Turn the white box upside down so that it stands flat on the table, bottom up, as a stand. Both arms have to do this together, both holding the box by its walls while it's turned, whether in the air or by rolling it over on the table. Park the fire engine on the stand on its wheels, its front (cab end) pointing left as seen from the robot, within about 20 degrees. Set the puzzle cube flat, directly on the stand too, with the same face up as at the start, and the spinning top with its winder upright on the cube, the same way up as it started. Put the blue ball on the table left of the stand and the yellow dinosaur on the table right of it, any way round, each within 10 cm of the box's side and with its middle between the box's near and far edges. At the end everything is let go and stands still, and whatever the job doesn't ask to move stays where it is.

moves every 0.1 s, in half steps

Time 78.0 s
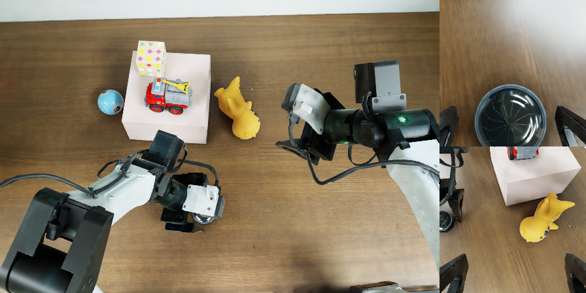C568 R532671328434568531536493593076 L495721298557582489480500402082

L496508498495494504500
L496508498495496504500
L496508498495496504500
L497508501497496505500
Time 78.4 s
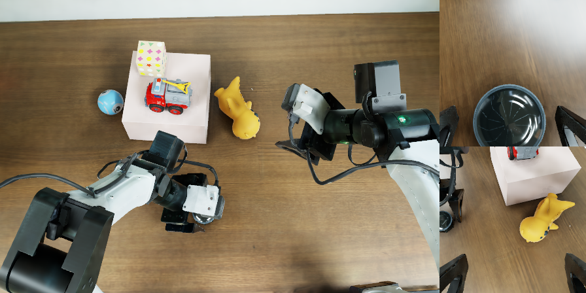C568 R532671329434568531536493593076 L495721298557582488482499402082

L497506501498496504460
L497504501498498504460
L497502501499498502463
L497502501499500502471
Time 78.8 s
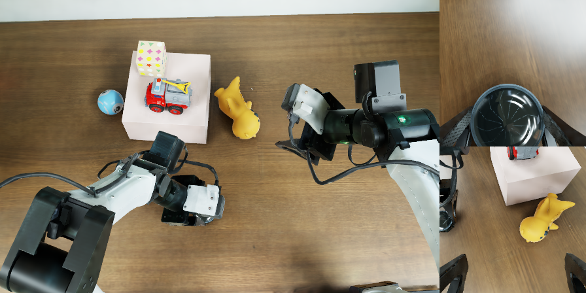C568 R532671329434568531536493593076 L495722298556582489483498402053

L497490501499500502471
L497478501500500500471
L500450504
L502422510
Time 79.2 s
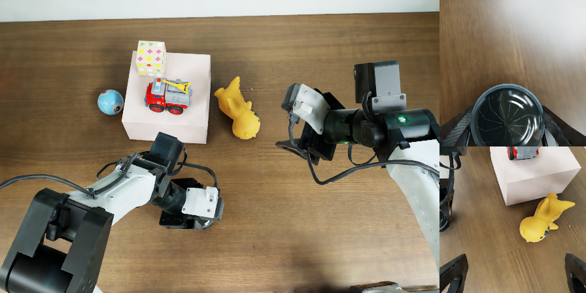C568 R532671329434568531536493593076 L493720294553583483483491402053

L508396524512500495490
L515380537518500491490
L514408534518500491490
L512440529517500493490
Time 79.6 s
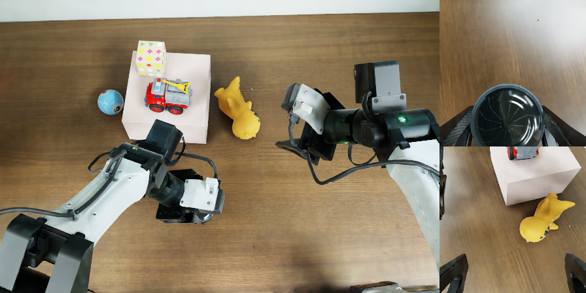C568 R532671329434568531536493593076 L493709296554583485483493402053

L509464521512500495490
L509468518510500494490
L510468519510500494490
L510468519510502494490
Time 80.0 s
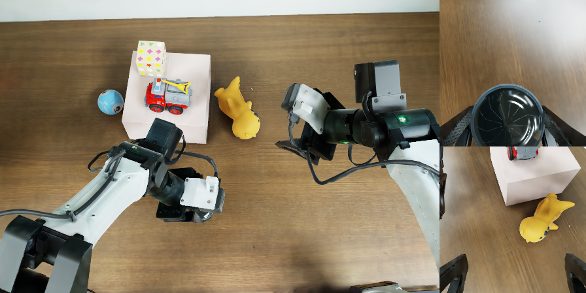C568 R532671329434568531536493593076 L494708297554583486483494402053

L508472515510502494490
L506480510507502495490
L505490503
L504496500
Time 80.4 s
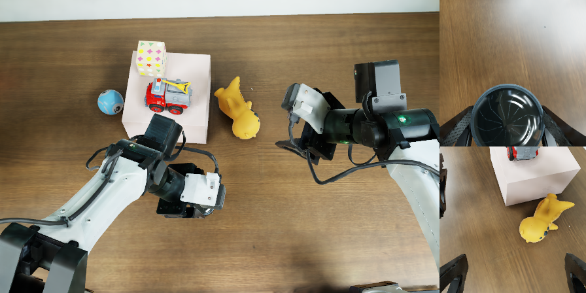C568 R532671329434568531536493593076 L494705299555583489483498401053

L503498499
hold
hold
hold
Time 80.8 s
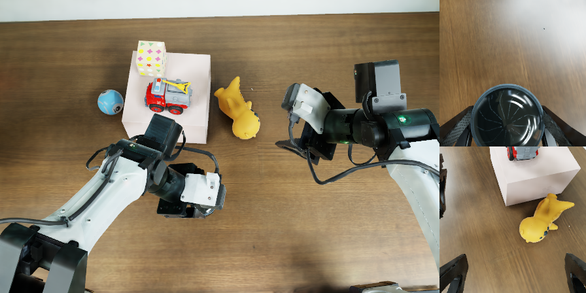C568 R532671329434568531536493593076 L495705298555582488483498401053

hold
L494474515501490503490
L489450530500478504490
L481418553503464508490
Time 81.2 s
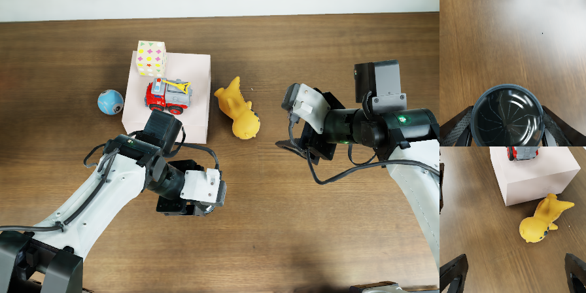C568 R532671329434568531536493593076 L495699300555583490486497401053

L474404568501452512490
L464404583500442513490
L458410589498438512490
L452426597495436513490
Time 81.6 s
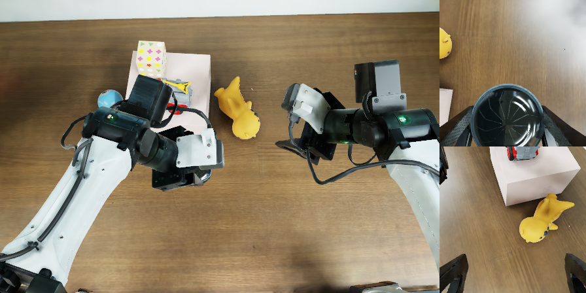C568 R532671329434568531536493593076 L492680311553584505509500400053

L447442606494436511490
L447476606492440511490
L446502598488444510490
L450514587488450510490
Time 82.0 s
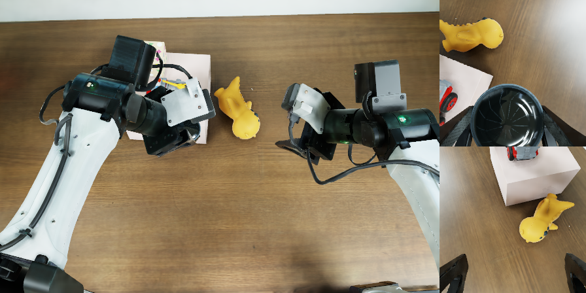C568 R532671329434568531536493593076 L487671327549585519534501406053

L450516587489452508490
L451516589492452507490
L452518588493454505490
L450520591494452503490
